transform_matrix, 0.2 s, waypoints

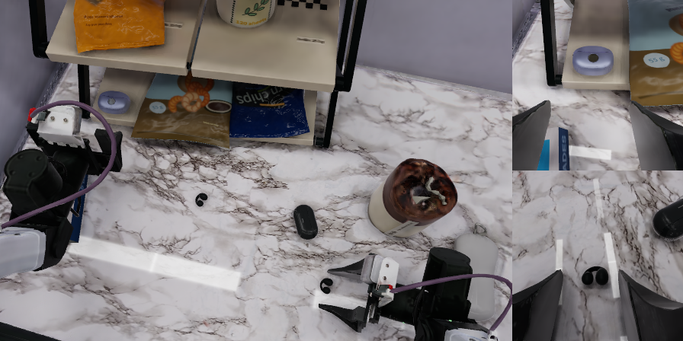R 285 -110 19, 6 97 -23, 100 -7 -3, 58. L 439 377 87, 97 14 -19, 14 -99 0, 80. Camera 156 -5 777, 38 10 -92, 25 -97 0
right matrix: 0.044 0.997 0.059 0.285 0.229 -0.068 0.971 -0.110 0.973 -0.029 -0.231 0.019; gripper: 0.058
left matrix: 0.191 0.140 0.971 0.439 0.028 -0.990 0.137 0.377 0.981 0.001 -0.193 0.087; gripper: 0.080

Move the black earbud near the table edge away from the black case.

right matrix: 0.047 0.997 0.063 0.287 0.236 -0.072 0.969 -0.110 0.971 -0.031 -0.238 0.018; gripper: 0.057
left matrix: 0.191 0.139 0.972 0.439 0.027 -0.990 0.136 0.377 0.981 0.000 -0.193 0.087; gripper: 0.081
